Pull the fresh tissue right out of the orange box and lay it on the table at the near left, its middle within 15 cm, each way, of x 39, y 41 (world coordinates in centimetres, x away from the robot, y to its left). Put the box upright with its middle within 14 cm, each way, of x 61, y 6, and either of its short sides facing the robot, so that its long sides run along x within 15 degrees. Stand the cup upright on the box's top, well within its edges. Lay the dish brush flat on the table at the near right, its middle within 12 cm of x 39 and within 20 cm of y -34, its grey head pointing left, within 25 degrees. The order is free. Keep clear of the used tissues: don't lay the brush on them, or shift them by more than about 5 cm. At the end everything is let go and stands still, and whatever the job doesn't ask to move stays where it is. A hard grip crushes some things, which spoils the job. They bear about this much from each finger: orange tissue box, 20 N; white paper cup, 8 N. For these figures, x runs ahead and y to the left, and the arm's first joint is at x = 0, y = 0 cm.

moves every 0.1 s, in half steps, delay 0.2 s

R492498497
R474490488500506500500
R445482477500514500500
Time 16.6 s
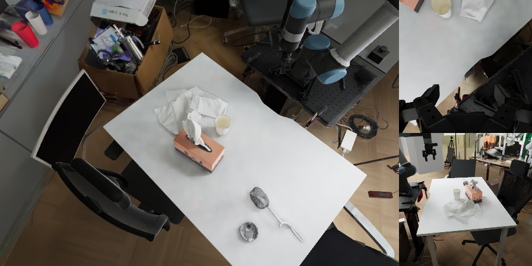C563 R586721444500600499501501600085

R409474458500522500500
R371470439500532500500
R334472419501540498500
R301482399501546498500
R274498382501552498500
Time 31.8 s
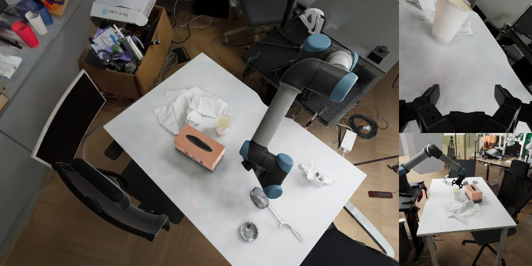C563 R561810385479545587578454543085

R488490509498496509500
R495492504
R499492502
R500492500
R500494500
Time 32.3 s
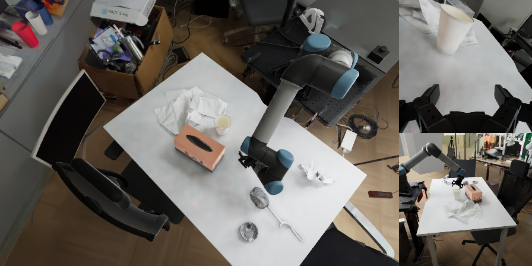C563 R558809387473544586579459545085

R500496500
hold
hold
hold
R491506506501498506500
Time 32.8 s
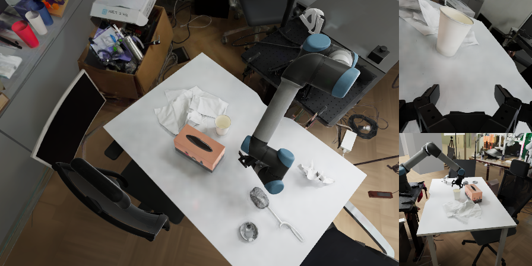C563 R558808387473544586579460546085

R465516524501490523500
R434526546501480543500
R407528568500468564500
R398518581497462578500
R406504582498460580500
R430494568496466569500
R455490547497478548500
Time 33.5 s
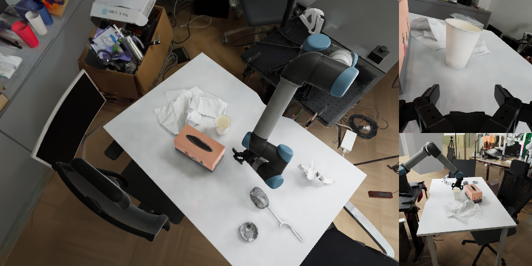C563 R546812395450534580580483557085

R474492528499486529500
R486494515499494514500
R494498508500498507500
R496500505
hold
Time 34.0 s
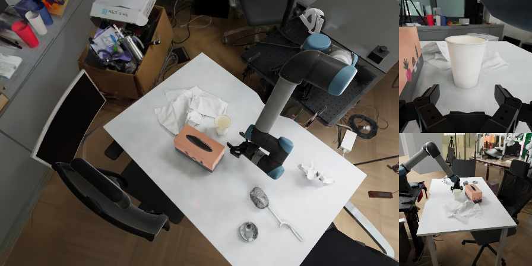C563 R541811401437523574576499565085

hold
hold
hold
hold
hold
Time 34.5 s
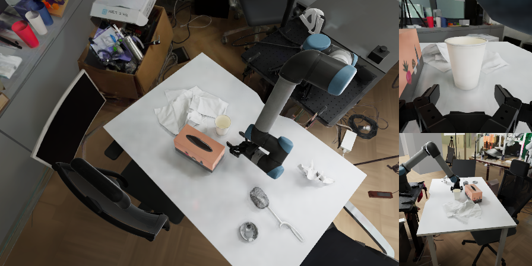C563 R540811401437522574576500565085

R496502502
R484504511
R469508525498498499500
R453508540
R441508556
R433504570
R433498577
R438494581
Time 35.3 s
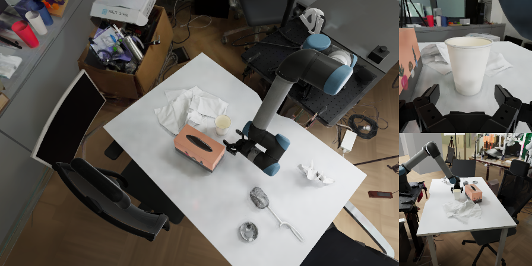C563 R534811406437523574576500565085

R448490576
R462490561503500500500
R476494542
R487496525
R495500514
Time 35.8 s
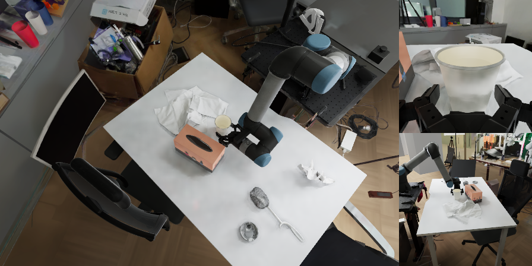C563 R526810417436523574576500565085

R498502506
R500502503
hold
hold
R503502500500500500491
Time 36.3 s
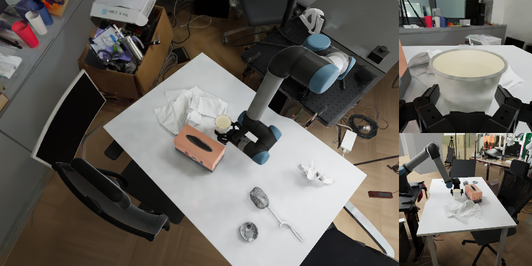C563 R525810419437523574576500565085

R504500498500500500491
R505500496500500500491
R504498495
R504498495
R502498494
R501496496
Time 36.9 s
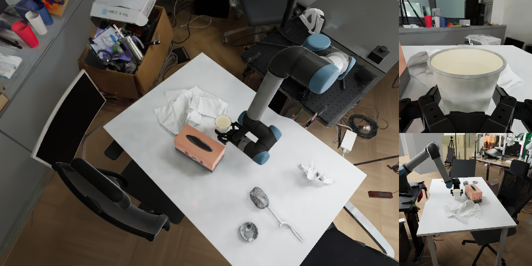C563 R526810419437523574576499565076

R501496496
R501496496
R501496496
R500496497
R500496497
hold
